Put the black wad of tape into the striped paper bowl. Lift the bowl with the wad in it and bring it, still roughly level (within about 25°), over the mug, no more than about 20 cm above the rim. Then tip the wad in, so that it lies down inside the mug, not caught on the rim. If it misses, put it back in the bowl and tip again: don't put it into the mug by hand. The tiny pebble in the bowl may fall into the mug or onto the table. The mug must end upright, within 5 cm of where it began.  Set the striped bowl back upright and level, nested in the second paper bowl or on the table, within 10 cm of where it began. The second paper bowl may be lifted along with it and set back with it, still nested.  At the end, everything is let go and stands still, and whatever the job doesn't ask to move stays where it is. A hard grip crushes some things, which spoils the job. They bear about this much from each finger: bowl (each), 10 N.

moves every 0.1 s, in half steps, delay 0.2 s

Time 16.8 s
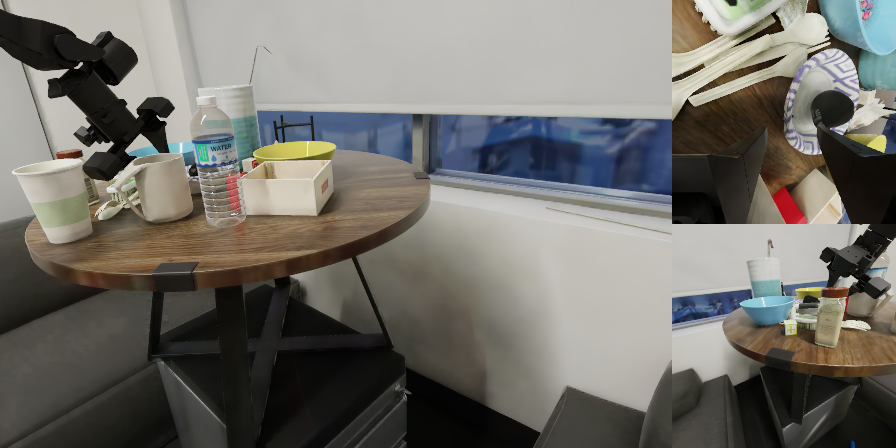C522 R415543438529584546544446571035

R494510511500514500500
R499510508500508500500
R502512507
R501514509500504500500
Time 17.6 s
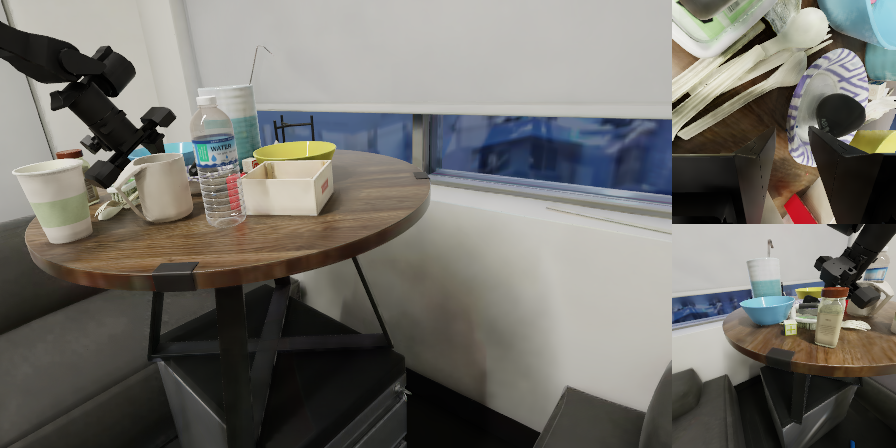C522 R413548441535584542553446565030

R503508503
R503508503
R502508505
R502508505
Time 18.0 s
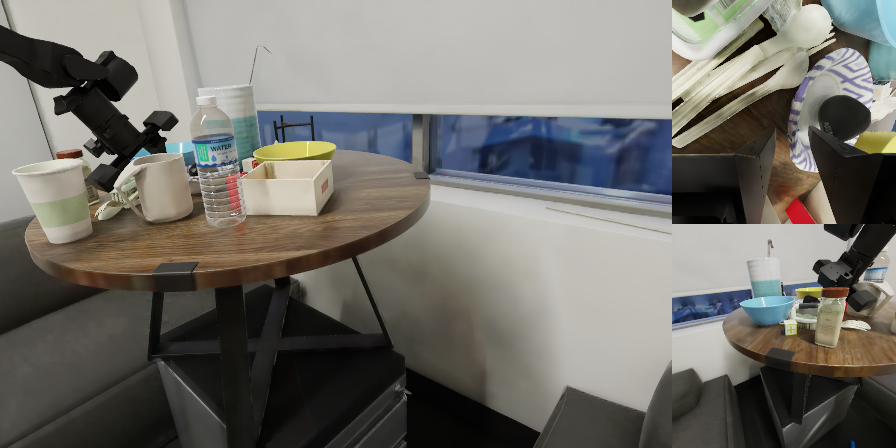C522 R414550442535584542553446565030

R502508505
R502508505
R503508503
R501508503
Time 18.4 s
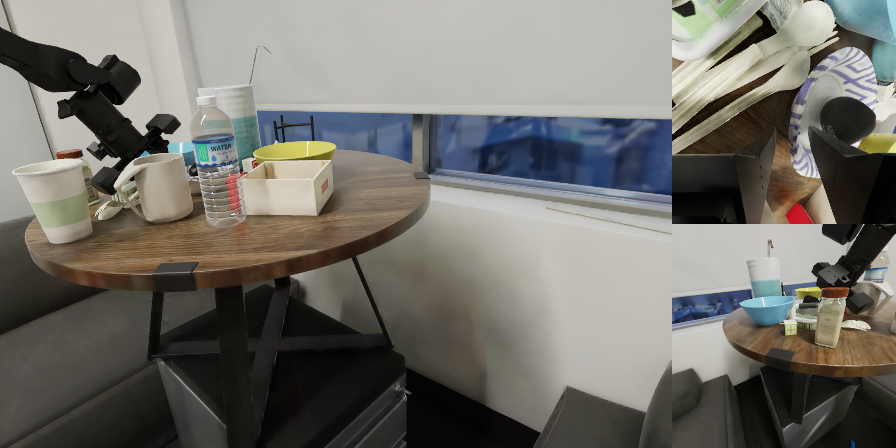C522 R414551443535584542553446565030

R503508503
R502508505
R502506505
R501504503
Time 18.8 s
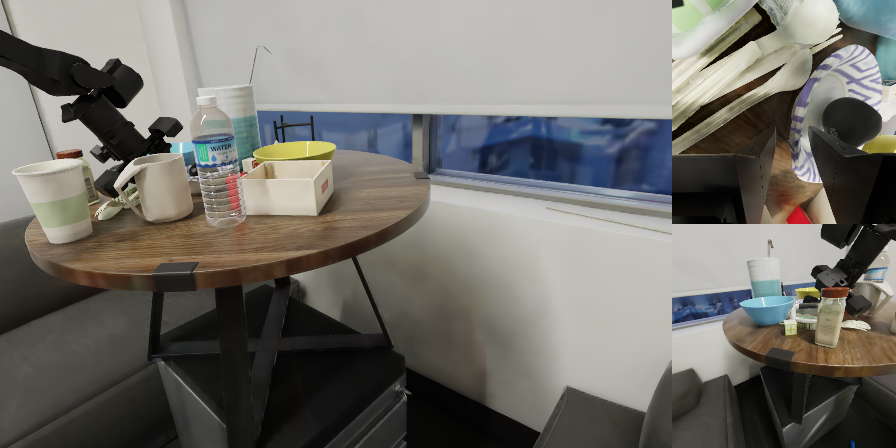C522 R415553444535584541553446565030

hold
hold
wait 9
R498500499500500500477
R497500501502502501477
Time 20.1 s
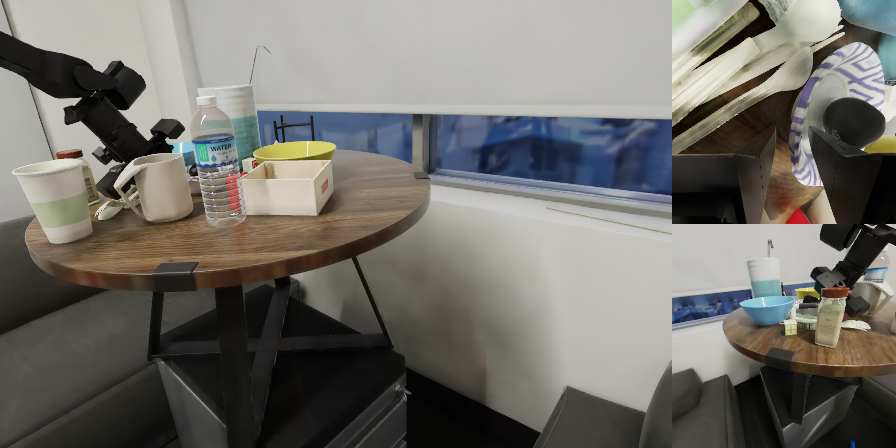C522 R416554444535584541553446565030

R500500500502502501490
R502500501500500500505
hold
hold
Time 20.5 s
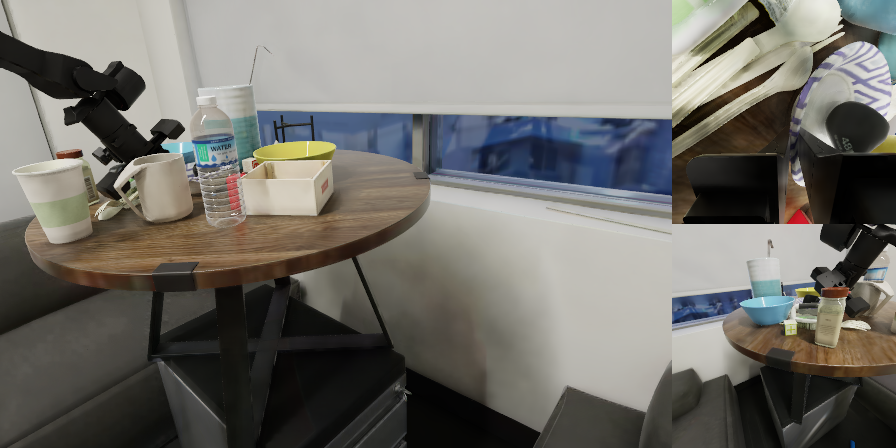C522 R416554444535584542554445564004

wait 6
R501490496
R501484492
R501476490
R504472489
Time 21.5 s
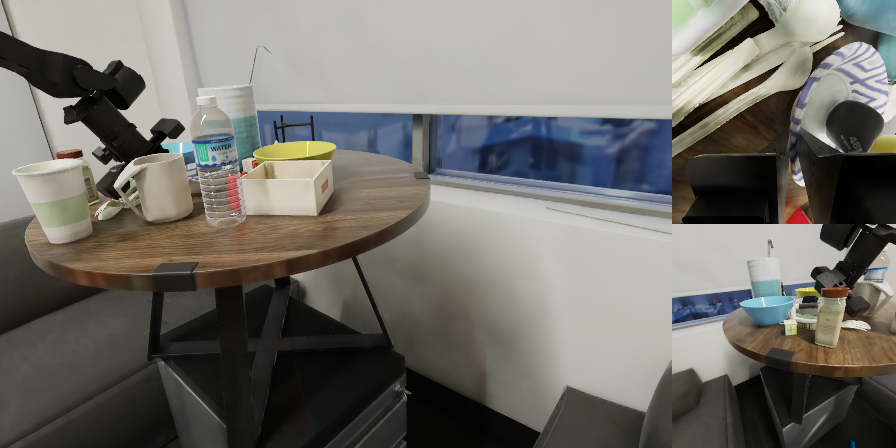C522 R415553444535584542554446564005

R505472487
R505472487
R502472488500502500500
R503480492
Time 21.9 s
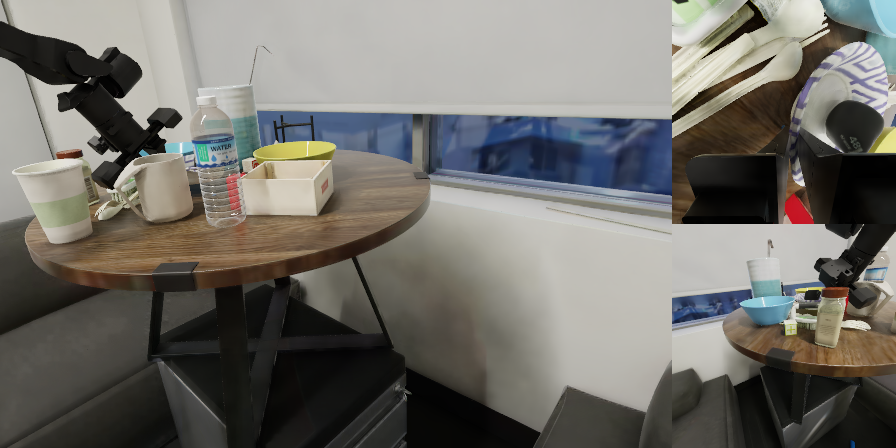C522 R416548441535584542554446564005

R501480492
R500478489
R501472485
R500472487
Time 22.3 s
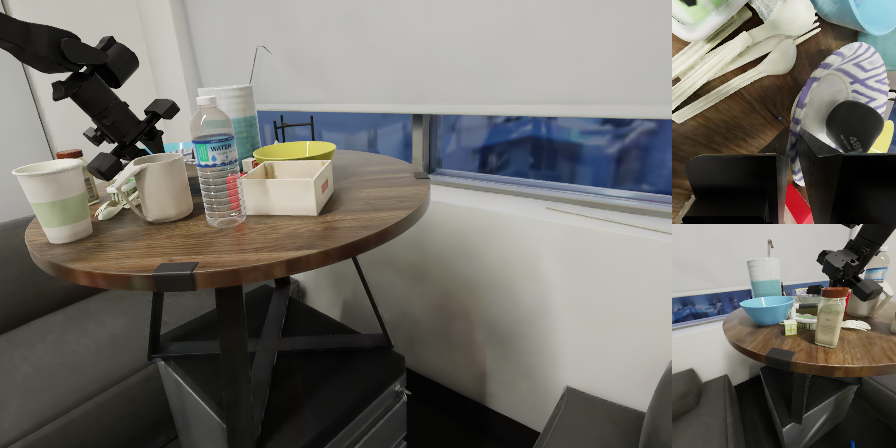C522 R416543440535584541554446564005

R500472487
R502476488
R500476487501502498500
R499476485
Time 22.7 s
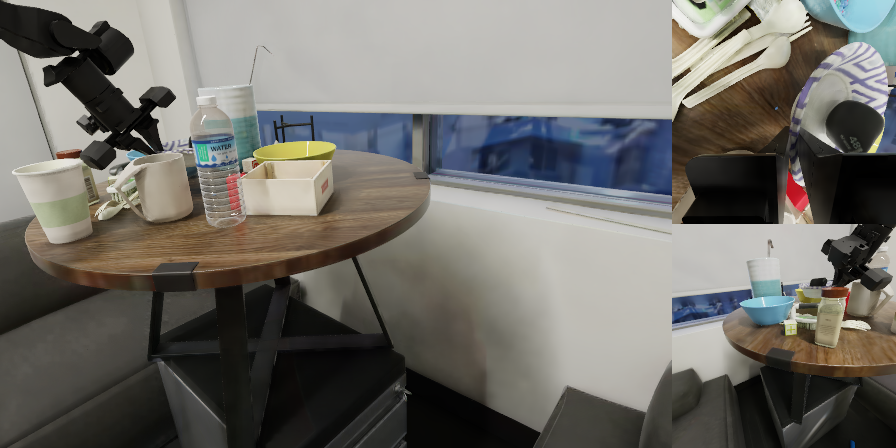C522 R417538437536584541554446564005

R496474482
R497476480
R496476482
R497478484
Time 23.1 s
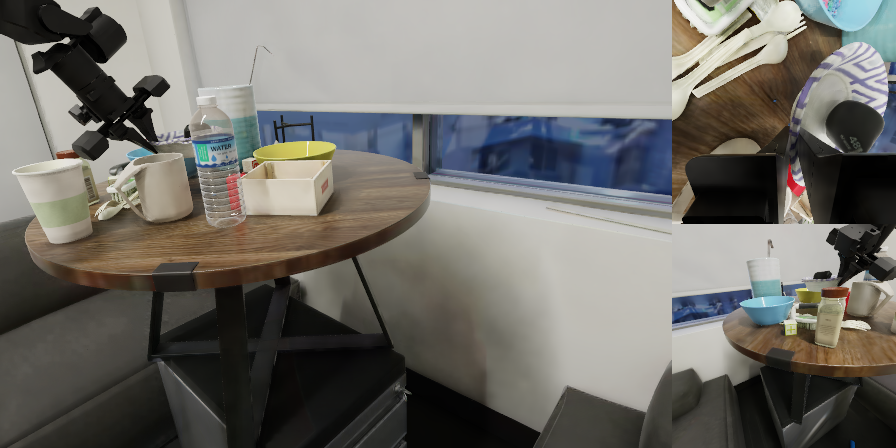C522 R416533434536584541554445564005

R496482482
R495484477500502500500
R492484474
R494484475
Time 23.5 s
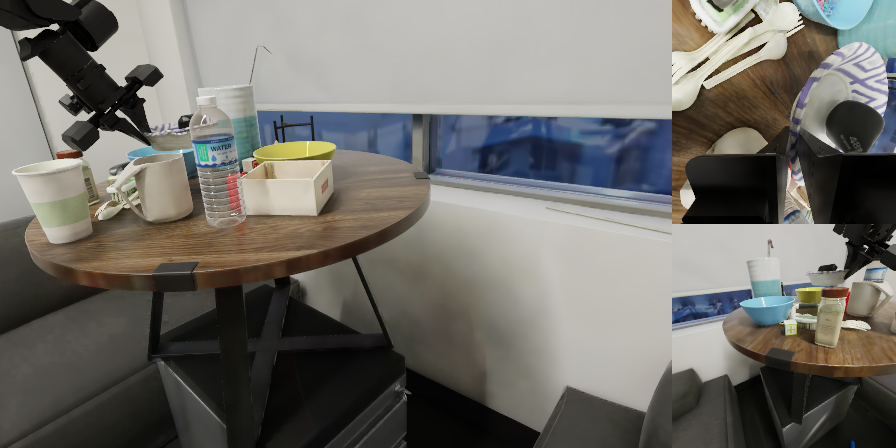C522 R415529431536583541554445563005

R494482475
R496488482
R497492480500502500500
R494494475
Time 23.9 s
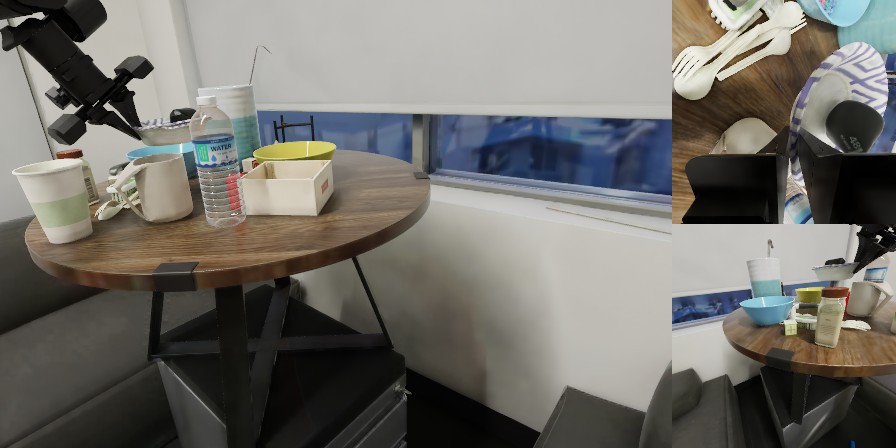C522 R414526426537583541555445563005

R494494470
R493492472
R493494472502502501500
R494496475
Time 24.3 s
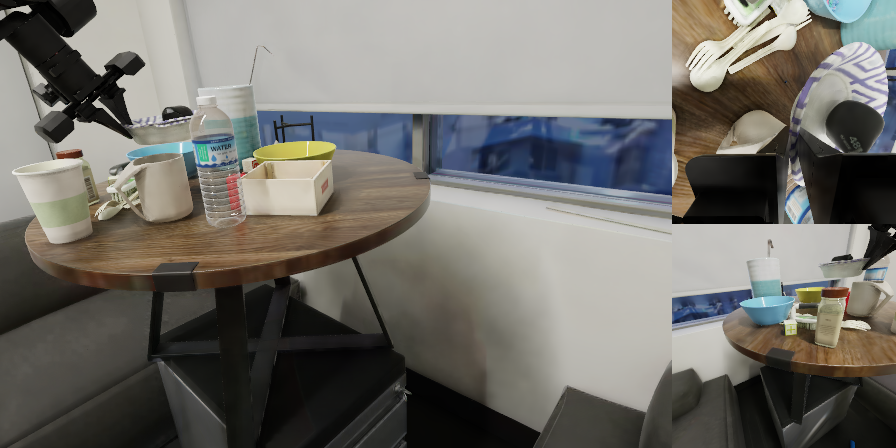C522 R413524421537584541555445563005

R495498479
R495498479
R495500479
R495500483
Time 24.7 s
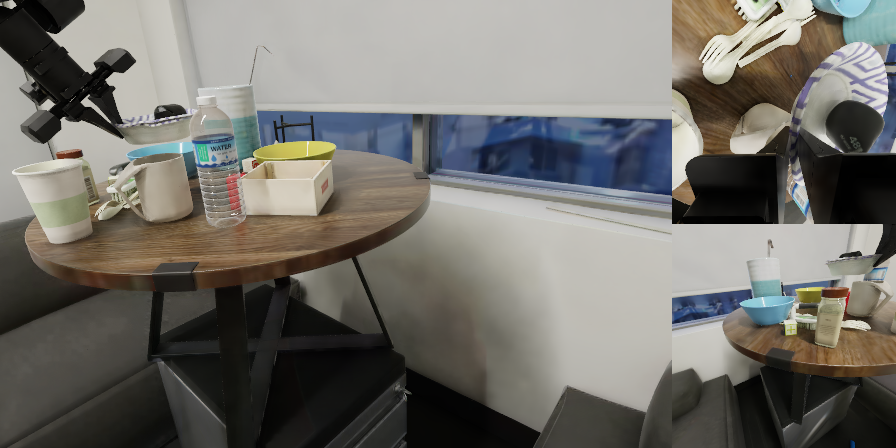C522 R412523416537583541556445562005

R496498486501502498500
R499500485
R496500486
R498498489
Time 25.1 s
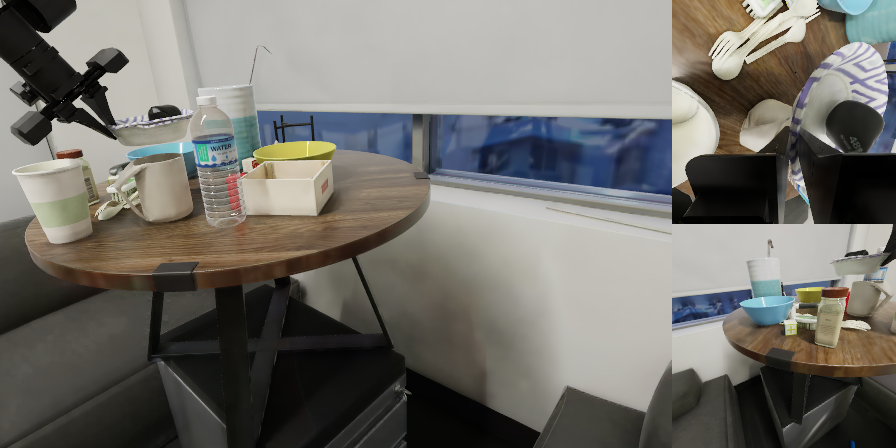C522 R411523413538583541556444562005

R497498490
R499500491
R499498491
R498500489
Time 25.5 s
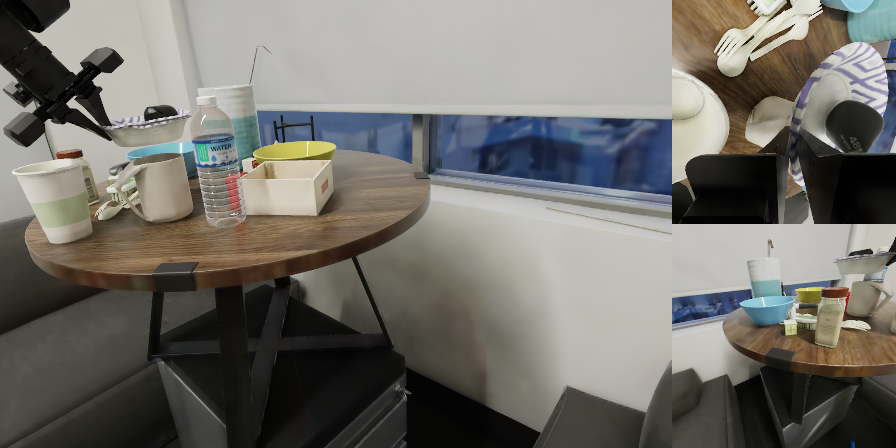C522 R410523411538583541556444561005

R499500491
R499500491
R499498491
R499500491
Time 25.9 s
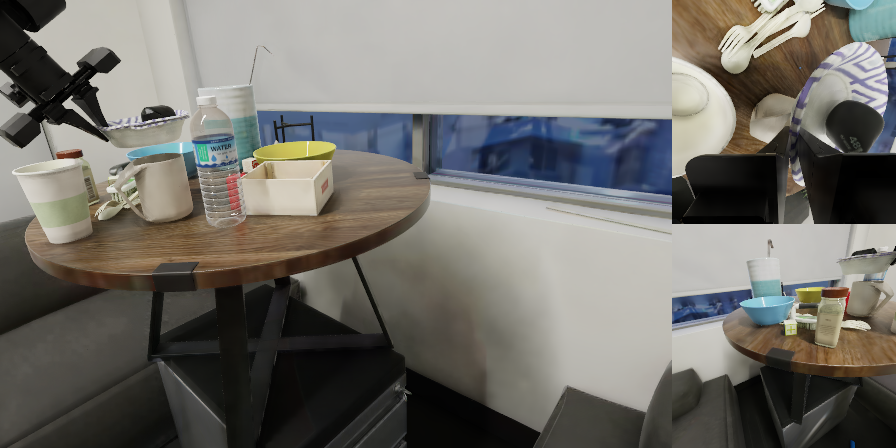C522 R410523409538583541556444561005

R497500490
R497500490
R499500491
hold
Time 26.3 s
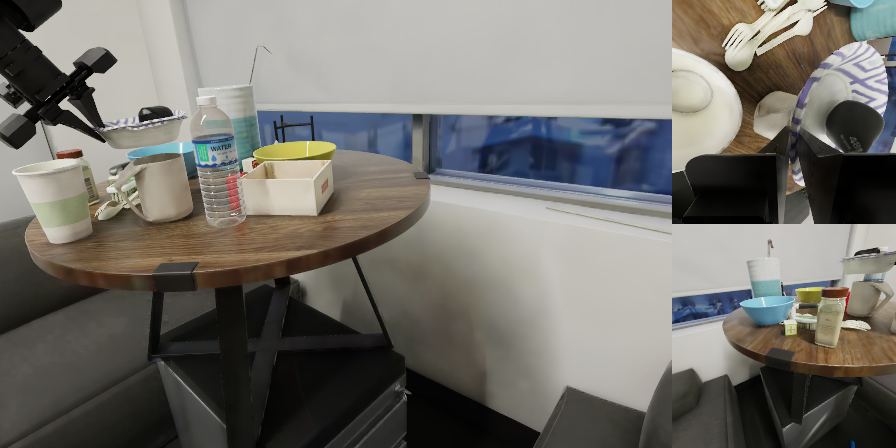C522 R410523407538583541556444561005

hold
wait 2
R494496504501504504500
R488498509502506511500
R482494515505508517500
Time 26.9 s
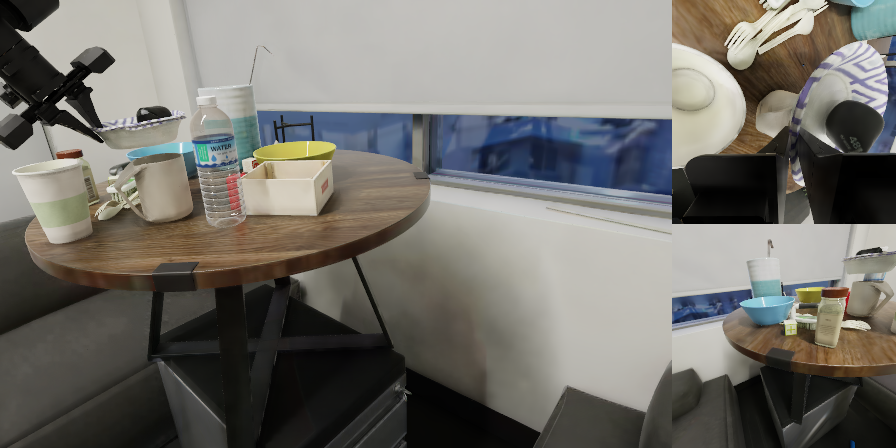C522 R409523406538583541556444561005

R478494520508508520500
R478494522508510520500
R485496514506506513500
R486496514506506513500
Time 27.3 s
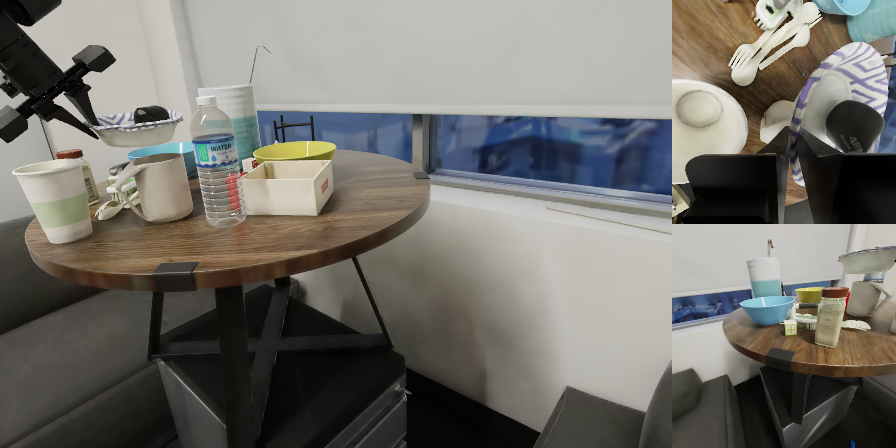C522 R406522409531585542565449555005

R485494518509508516500
R481492523512512519500
R486496514509508512500
R488494517511508512500
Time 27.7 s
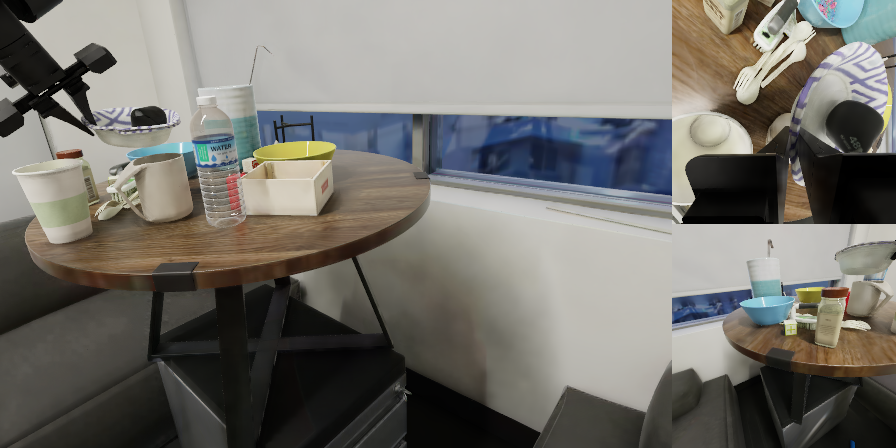C522 R403521413525586545574453549005

R488492523516510516500
R488492523515512518500
R490492524517512519500
R491492526521514520500
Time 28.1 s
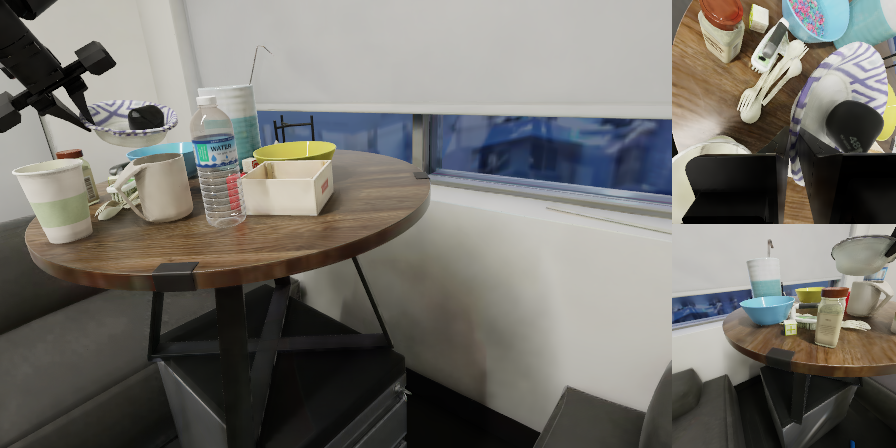C522 R400520416520584551581457539005

R493494521516510516500
R496494518517512517500
R496492522523516519500
R500492523528518523500
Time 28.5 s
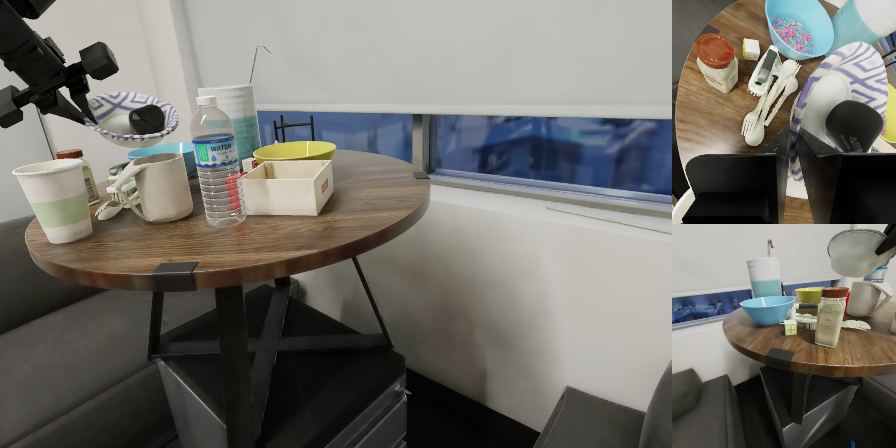C522 R398519421515579559589463527005

R505490523528518523500
R509490518527518520500
R508490513528518518500
R511488510529518519500
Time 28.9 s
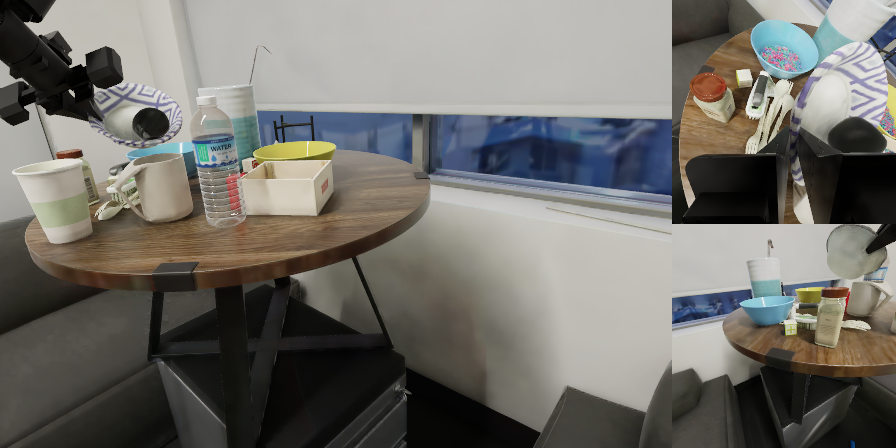C522 R399517425513569571596473509005

R513486507530518517500
R514484503530518517500
R515484501531516515500
R516484497531516515500
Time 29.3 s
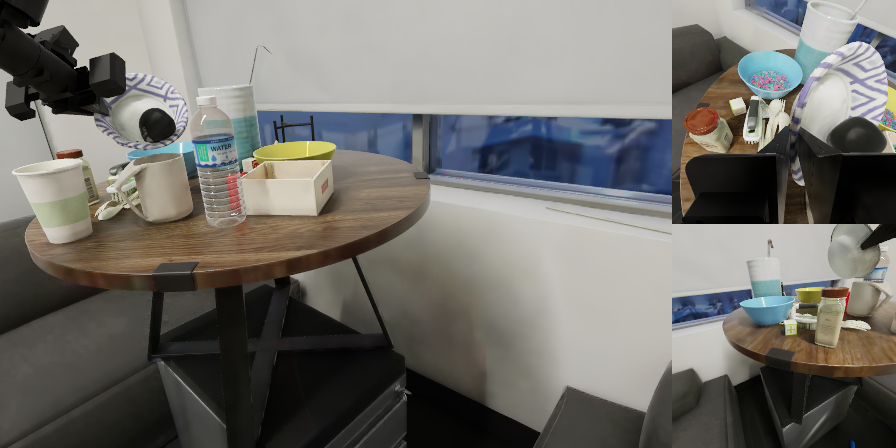C522 R401515427515555582599485492005

R515484495533516514500
R512486489533512514500
R512488485534508512500
R506492489521504507500
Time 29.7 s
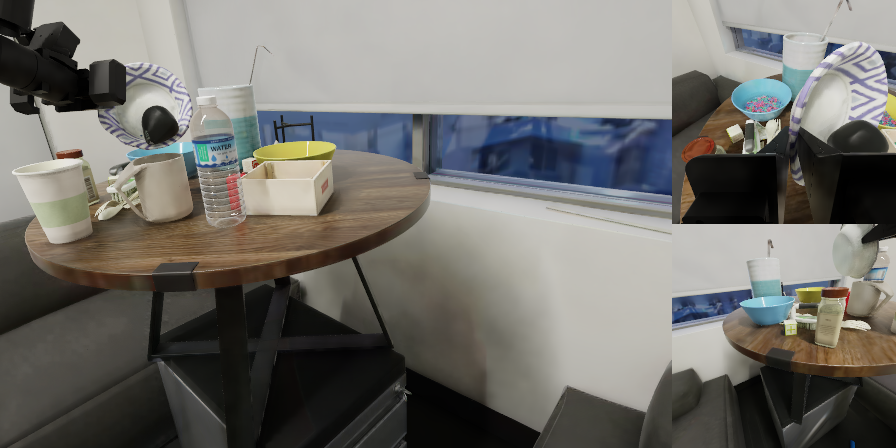C522 R404512427520538590598498479005

R504492489519500507500
R504494489519498507500
R505496487521498507500
R503498491515500505500
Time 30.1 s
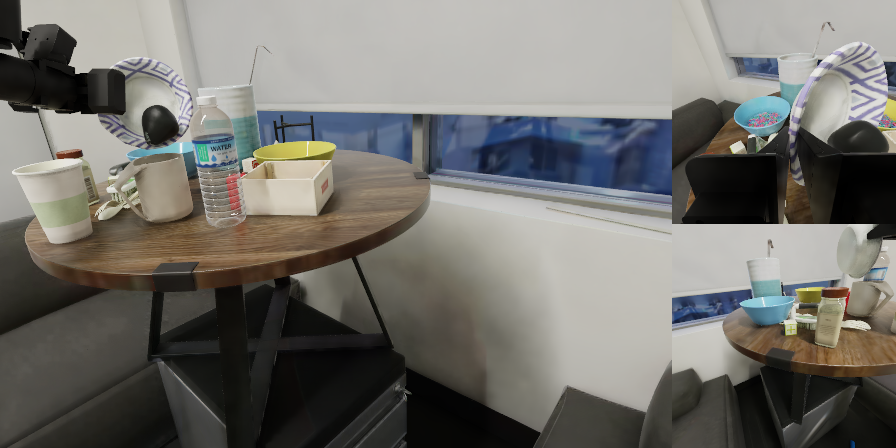C522 R405510425521524595597507477005

R501500490515500505500
R504498489515500505500
R502498488514500507500
R501498492513500507500
